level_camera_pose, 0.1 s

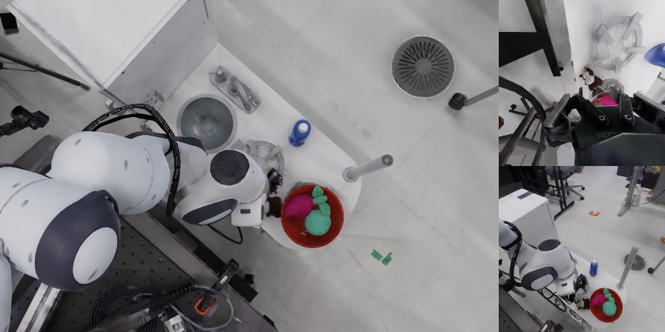R 35 1187 -8, 21 96 -18, 71 -2 71, 66. Camera 1289, 0 100 7, 100 0 0
R509797248521596482571498571066

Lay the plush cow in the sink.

R510802247521596482571498570087
